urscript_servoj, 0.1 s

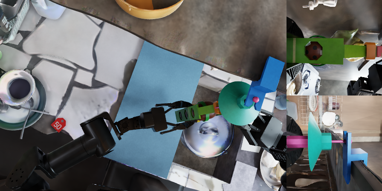R joints -32 -32 11 -137 -72 39 16, 382 24 735, 25 93 25, 97 -25 -1, 22. L joints 18 56 -6 -139 46 5 -18, 363 61 494, 50 -87 1, -87 -50 1, 45. Camera 217 299 1380, 16 -7 -98, 33 -94 12
servoj([-0.5528, -0.5582, 0.1878, -2.3934, -1.2563, 0.6808, 0.2807]) # right
rq_move(196) # right
servoj([0.3168, 0.9810, -0.1040, -2.4315, 0.8095, 0.0875, -0.3113]) # left
rq_move(133) # left

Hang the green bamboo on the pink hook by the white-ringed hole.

rq_move(255) # right
servoj([0.3171, 0.9738, -0.1126, -2.4210, 0.7982, 0.0764, -0.3194]) # left
rq_move(255) # left
